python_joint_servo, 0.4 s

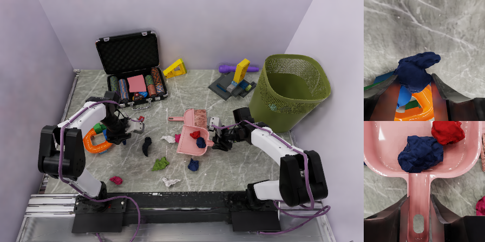R joints 13 76 38 -29 -41 -55, 233 -160 76, 16 71 -69, 97 -23 -1, 26. L joints -8 92 61 -57 15 78, 265 257 71, -1 -26 -97, -100 -6 3, 40. Camera -180 9 947, 52 -3 -85, -2 -100 3
right.servo_j([0.219, 1.325, 0.671, -0.501, -0.712, -0.962])
right.gripper.move(0.026)
left.servo_j([-0.134, 1.607, 1.060, -1.003, 0.258, 1.365])
left.gripper.move(0.040)

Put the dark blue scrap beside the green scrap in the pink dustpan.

right.gripper.move(0.000)
left.servo_j([-0.134, 1.593, 1.091, -1.028, 0.260, 1.366])
left.gripper.move(0.000)
